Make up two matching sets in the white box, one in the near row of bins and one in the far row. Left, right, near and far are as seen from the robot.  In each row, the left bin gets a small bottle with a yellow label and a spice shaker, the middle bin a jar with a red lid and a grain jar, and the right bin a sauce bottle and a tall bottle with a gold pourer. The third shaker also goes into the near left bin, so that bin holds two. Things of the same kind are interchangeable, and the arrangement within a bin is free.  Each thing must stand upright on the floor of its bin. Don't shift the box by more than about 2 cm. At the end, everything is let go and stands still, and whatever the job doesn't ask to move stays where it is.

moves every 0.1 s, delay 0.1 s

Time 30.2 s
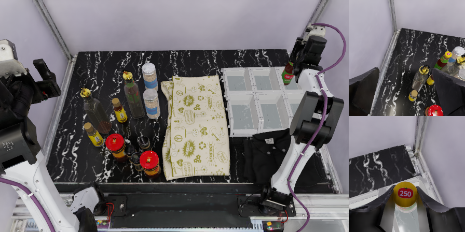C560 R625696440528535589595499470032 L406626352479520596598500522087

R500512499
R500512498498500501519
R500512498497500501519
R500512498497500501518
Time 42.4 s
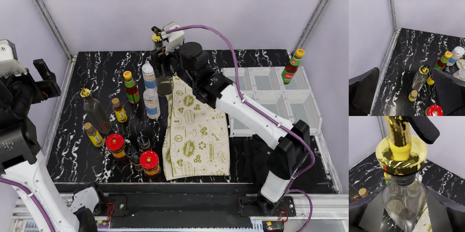C560 R484650395439512579579499561063 L406626352479520596598500522087

R579501518501518501490
R579502518501518501490
R580503518501518501490
R579505517502517501490
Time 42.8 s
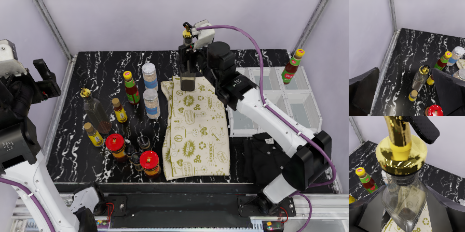C560 R507651400453512588588499547063 L406626352479520596598500522087

R578506517501517500490
R577508516501516500490
R575508515501515500490
R573509514501514500490
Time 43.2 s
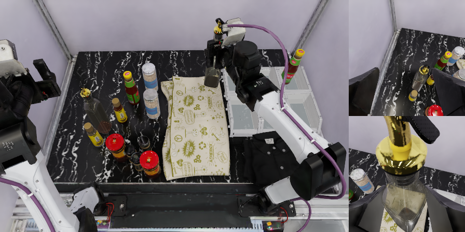C560 R532652405471510595596499529063 L406626352479520596598500522087

R572510514500513500490
R571509514501513500490
R570509513501512499490
R571510513501512499490
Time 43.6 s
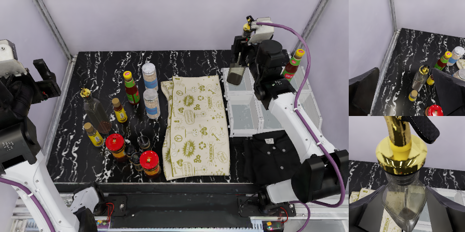C560 R556654410488510599599500512063 L406626352479520596598500522087

R570509512500512499490
R570509513500512499490
R570512515500512499490
R570516518499512499490
